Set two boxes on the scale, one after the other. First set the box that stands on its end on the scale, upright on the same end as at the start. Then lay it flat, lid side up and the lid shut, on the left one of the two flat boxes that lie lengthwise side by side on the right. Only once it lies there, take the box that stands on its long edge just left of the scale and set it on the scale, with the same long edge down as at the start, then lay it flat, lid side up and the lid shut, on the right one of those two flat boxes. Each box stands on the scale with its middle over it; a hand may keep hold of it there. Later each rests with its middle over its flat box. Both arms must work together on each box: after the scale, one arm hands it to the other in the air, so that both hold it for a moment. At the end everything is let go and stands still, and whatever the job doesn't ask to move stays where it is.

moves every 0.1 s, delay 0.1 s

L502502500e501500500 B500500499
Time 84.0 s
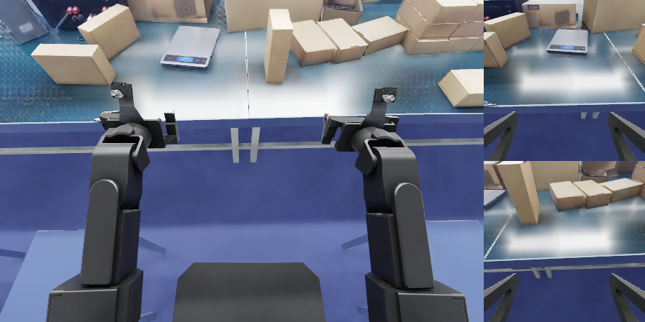C560 R566595336499537593600503500099e577605219 L450593337498537593600503502099e440605220

L508509499497498500500e504501500
L519518497495496501500e508502502
L535523495494496501500e515503503
L546529491492496500500e520504503
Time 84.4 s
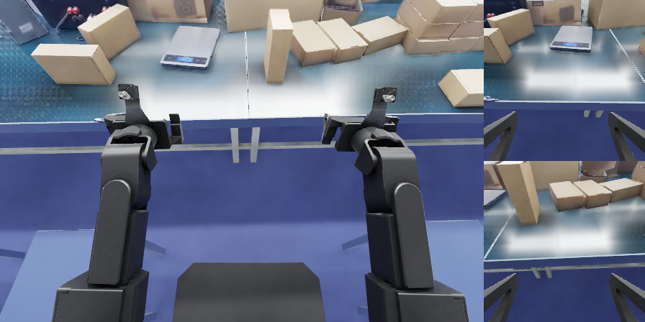C560 R566595336499537593600503500099e577605219 L451594336493538592600505506099e441605221

L552527488493496501500e522504504
L557523482494496502500e524504503
L562518477496496501500e527503502
L565510472498496500500e529503502
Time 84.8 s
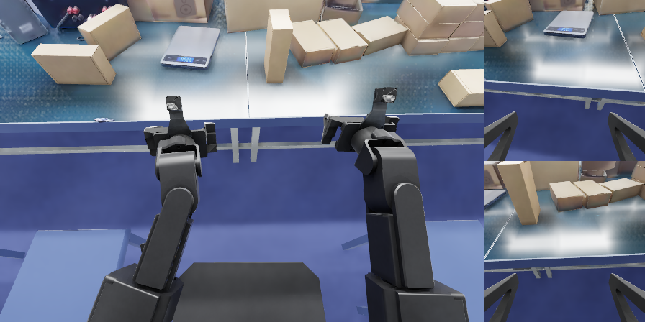C560 R566595336499537593600503500099e577605219 L470602331481544588598509517099e450606224

L565503469500497500500e529502502
L563495468504498499500e528501502
L558492467505498498500e527500500
L551490468505499497500e524500499
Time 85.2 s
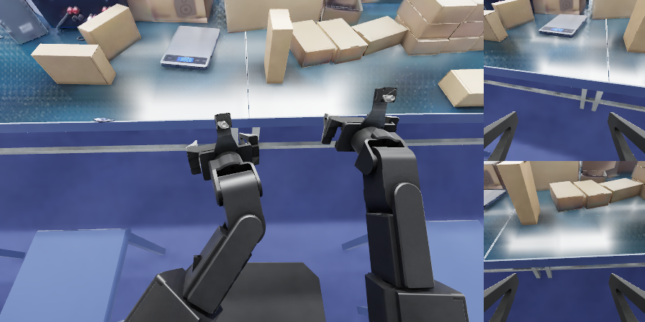C560 R566595336499537593600503500099e577605219 L492599320473540588596507527099e460607226

L542490472505500496500e521499498
L531492477504501497500e515499498
L520497484502501499500e509500497
L510501492e505500497
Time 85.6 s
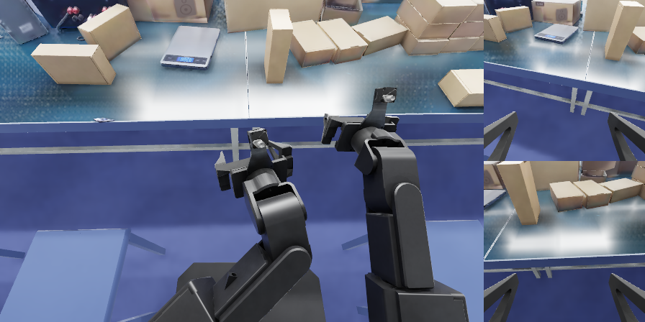C560 R566595336499537593600503500099e577605219 L506593311474534590596500528099e467606227

L504504496
L503504496
L502504496
L503504496
L502504497
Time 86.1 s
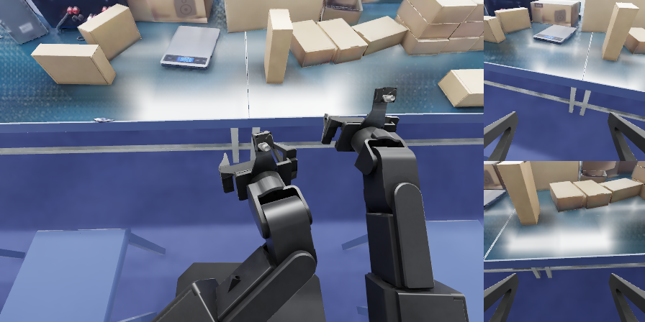C560 R566595336499537593600503500099e577605219 L507593310474534590596500528099e468606227

L502503498
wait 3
B505501497
B510502495
B515502494
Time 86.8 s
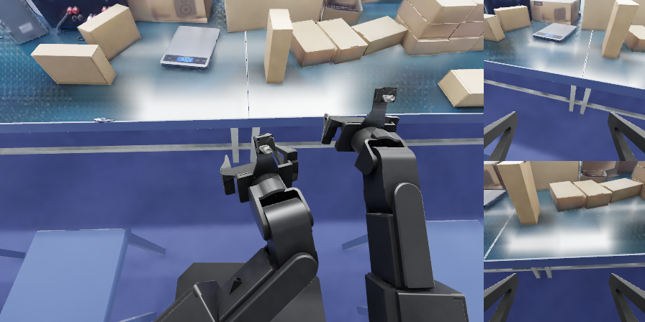C560 R566595336499537593600503500099e577605219 L508594310474534590596500528099e468606226

B518503493
B520504493
B520504493
B520504493
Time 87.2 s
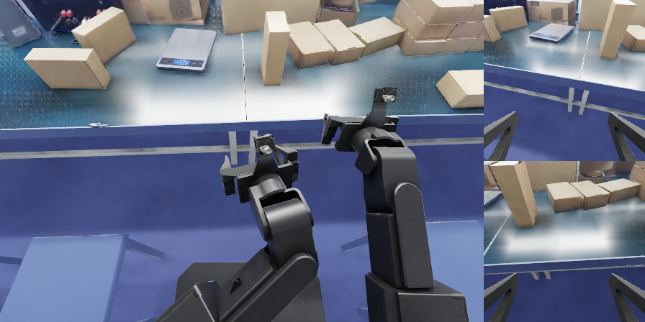C560 R563598342499537593600503500099e574608226 L505597316474535590596500527099e465610233

B520504493
B520505493
B520505493
B520505493
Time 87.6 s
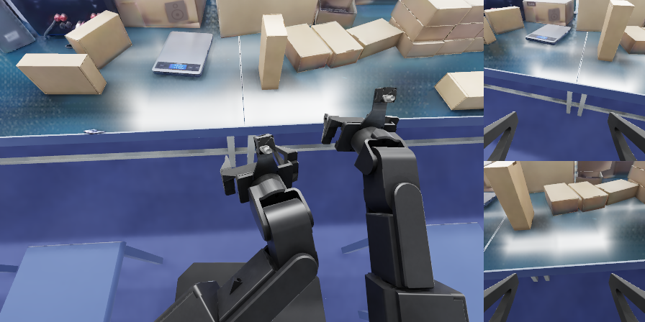C560 R562596340498537593600503500099e573606223 L504595314474535590596500528099e465608230

B520505493
B520504493
B520504493
B520504493
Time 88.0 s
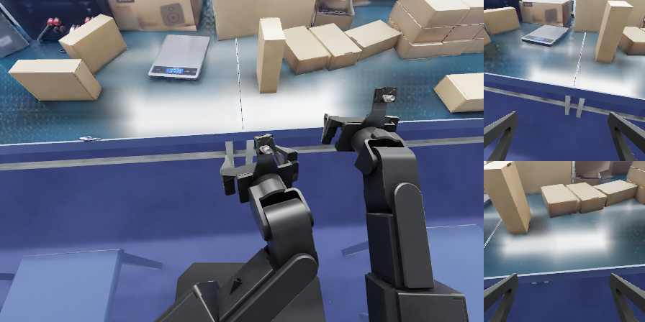C559 R560599340498537593600503500099e572609223 L502598314474535590596500528099e463610230

B520504493
B520505493
B520505493
B520505493
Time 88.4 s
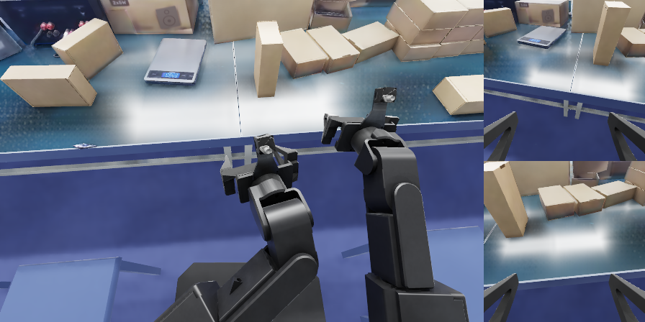C560 R561599338499537593600503500099e572609221 L503598312474535590596500528099e464611228

B520505493
B520504493
B520504493
B520504493
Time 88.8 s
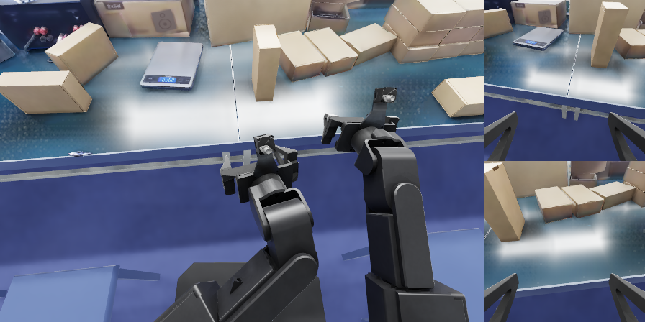C561 R560598337498537593600503500099e572608220 L502597311474535590596500528099e463609227

B520505493
B520505493
B520505493
B520505493
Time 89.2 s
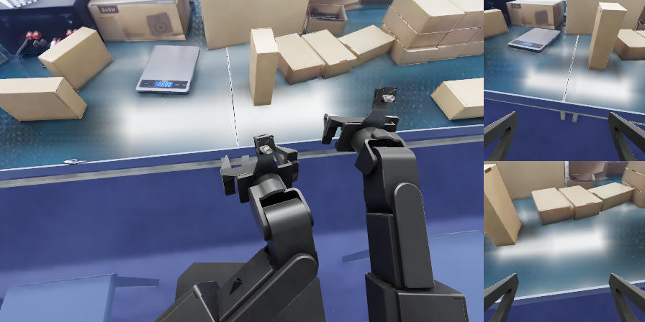C560 R562597338498537593600503500099e574607221 L504596312474535590596500528099e465608228

B520504493
B520504493
B520504493
B520505493
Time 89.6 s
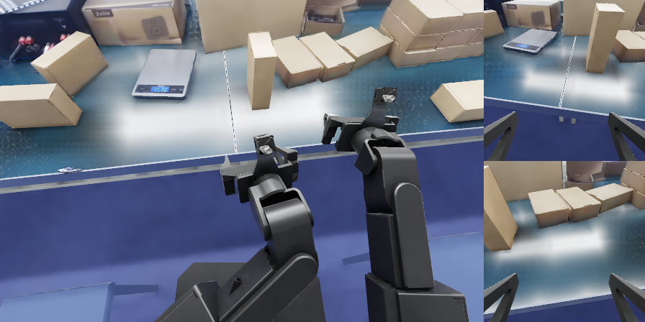C560 R563601340498537593600503501099e575611224 L505600314473535590596500529099e467612230

B520505493
B520505493
B520505493
B520504493
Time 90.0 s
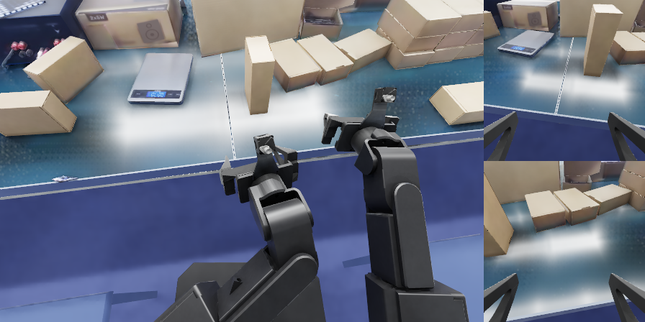C560 R562599338499537593600503500099e573609221 L504598311474535590596500528099e464610228

B520504493
B520504493
B520505493
B520505493
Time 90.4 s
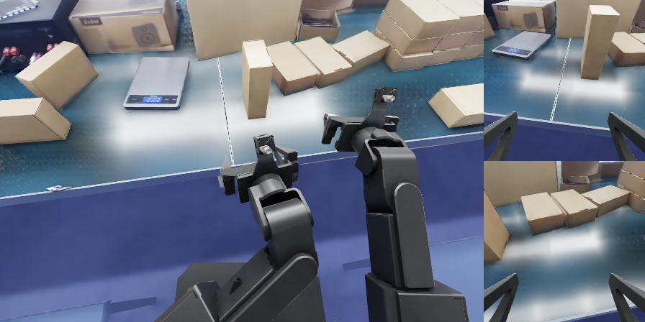C560 R562602336498537593600503501099e574612220 L504601310473535590596500528099e465614226

B520505493
B520505493
B520505493
B520504493
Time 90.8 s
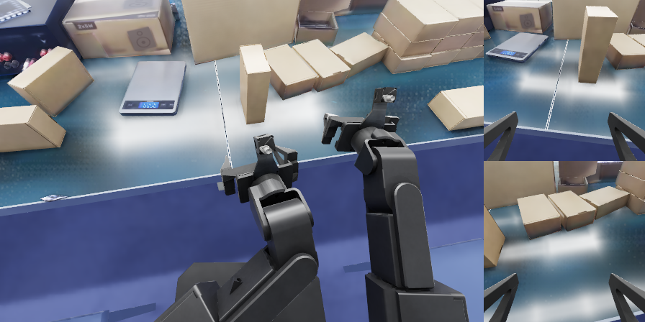C560 R561599339499537593600503500099e572609222 L503598312474535590596500528099e464610229

B520504493
B520504494
B520505493
B520505493
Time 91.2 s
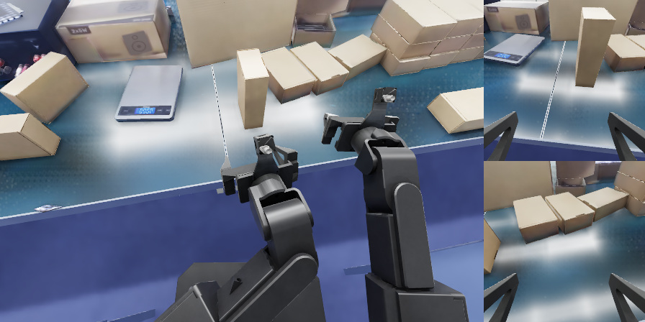C560 R563598336499537593600503500099e574608219 L504597309474535590596500528099e465609226

B520505493
B520505493
B520504493
B520504493
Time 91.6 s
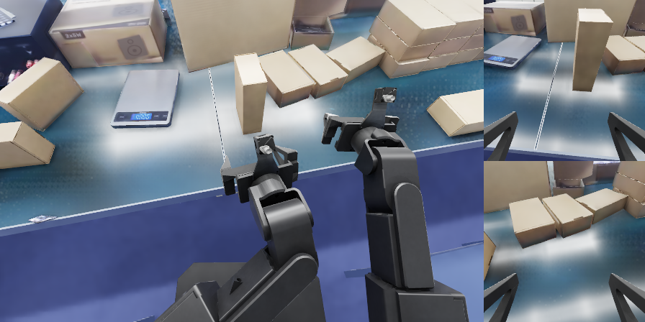C560 R562598343499537593600503499099e572609226 L504597318475535590596500527099e464610234

B520504493
B520504493
B520504493
B520504493
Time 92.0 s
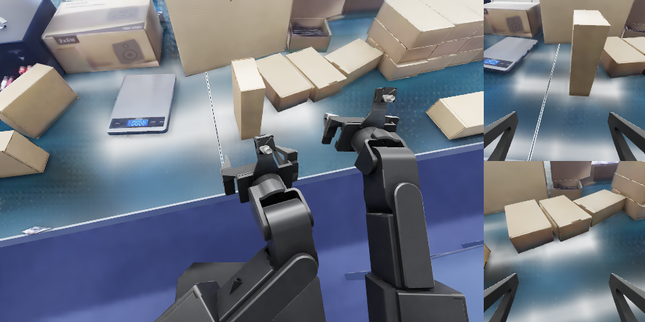C560 R562597337499537593600503500099e573607220 L504596311474535590596500528099e464608227

B520504493
B520504493
B520504493
B520504493
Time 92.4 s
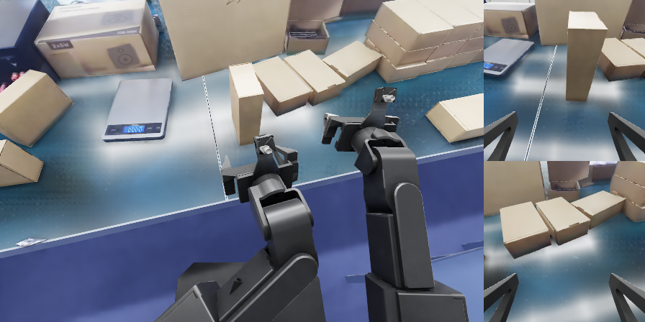C561 R563599336499537593600503500099e574609219 L504598310474535590596500528099e465610226

B520504493
B520504493
B520504493
B520503493
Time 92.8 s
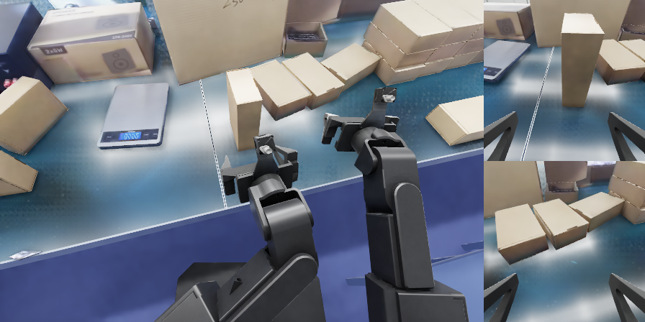C560 R565598334498537593600503500099e576608218 L507597308474535590596500528099e468609224

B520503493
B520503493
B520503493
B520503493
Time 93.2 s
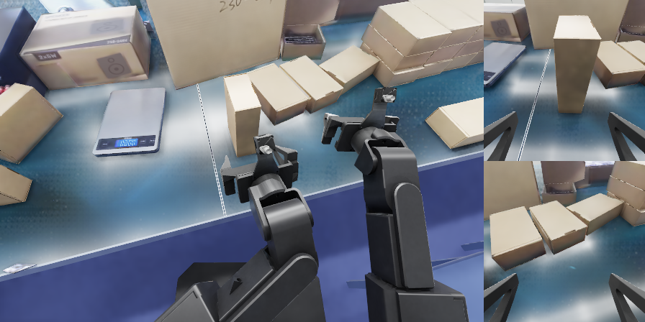C560 R561603341498537593600503501099e573613224 L503602314473535590596500528099e464614230

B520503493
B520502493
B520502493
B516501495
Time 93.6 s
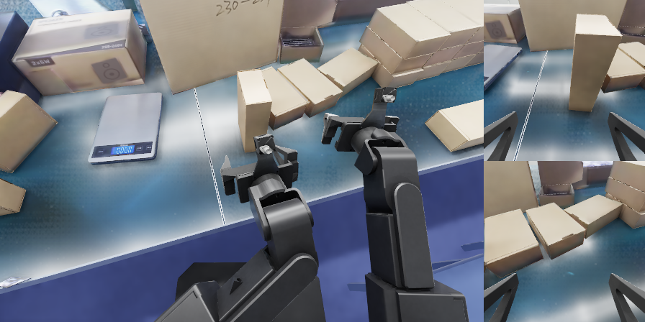C560 R567602340499537593600503500099e579612223 L509601313474535590596500528099e470614229

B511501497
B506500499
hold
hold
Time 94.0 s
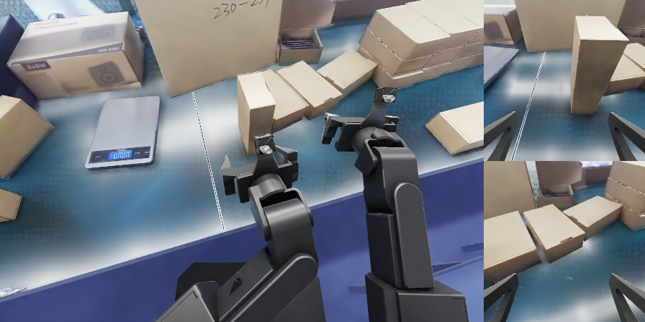C560 R556601336499537593600503500099e568611219 L498600310474535590596500528099e459613227

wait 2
L505500506
L510499512
L517498521501501500500
L519498527e506495542
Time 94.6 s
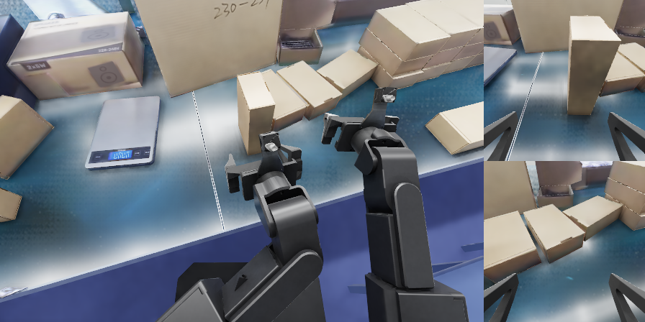C560 R556601336499537593600503500099e568611219 L501600312475535590596500527099e461612229

L515499524500501501500e501494543
L516497520502504502500
L507502508
L503504501
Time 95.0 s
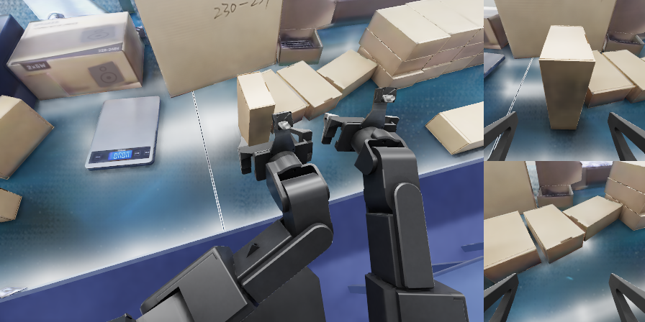C560 R556601336499537593600503500099e568611219 L507599321476534591596499526099e463610242

L501502500
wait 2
L499503507
L497506513
L493506524
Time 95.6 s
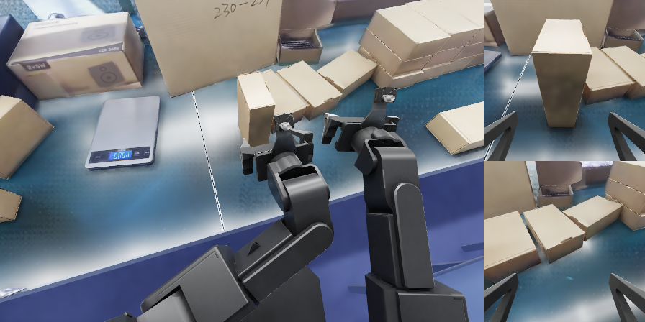C560 R556601336499537593600503500099e568611219 L508601322477535591597498525099e463610244

L489511530e483491536
L487511531501499503500e483490536
L489507529502500504500
L493507518
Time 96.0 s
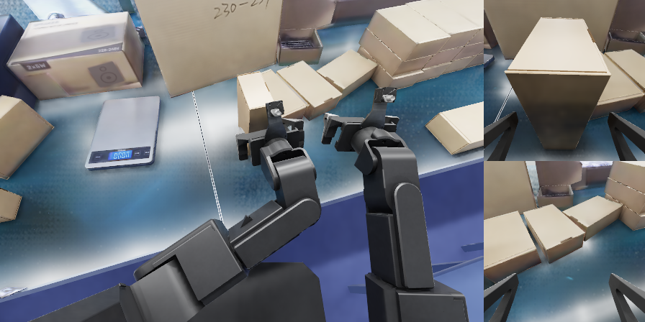C560 R556601336499537593600503500099e568611219 L505604333477535591597498525099e459607254

L493505511
L494504506
L495502504
L495501503
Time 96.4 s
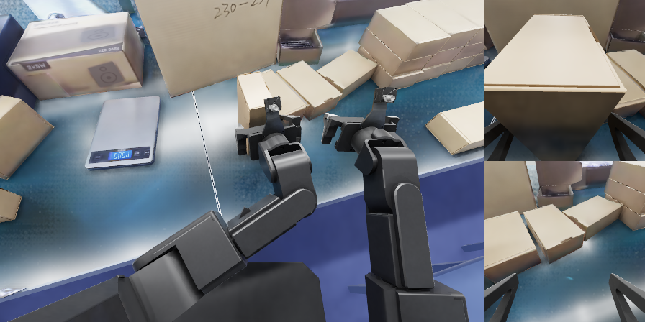C560 R556601336499537593600503500099e568611219 L505606336477534591597499525099e458606257

L495500503
L495500502
L495500502
L496500502
L498500502
hold
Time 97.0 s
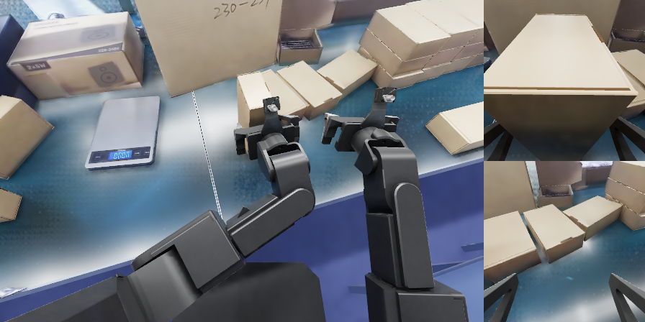C560 R556601336499537593600503500099e568611219 L504606336477534591597499525099e457606258

hold
hold
hold
L499500500500500500460
L500500500500500500460
